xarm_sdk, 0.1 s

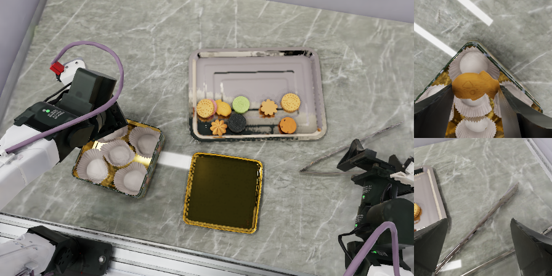R 340 -322 118, 97 -18 -18, -20 -98 -9, 83. L 297 278 91, 41 29 -86, 60 -80 1, 58. Camera 146 4 767, 23 5 -97, 20 -98 -1
right.set_servo_cartesian([339.5, -322.4, 117.8, -153.4, -78.7, -37.8])
right.set_gripper_position(850)
left.set_servo_cartesian([296.9, 278.1, 91.3, 179.1, -30.1, 37.5])
left.set_gripper_position(601)

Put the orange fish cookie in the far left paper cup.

right.set_servo_cartesian([339.6, -322.4, 117.9, -153.4, -78.7, -37.9])
left.set_servo_cartesian([293.2, 279.0, 89.5, 180.0, -29.5, 37.1])
left.set_gripper_position(450)
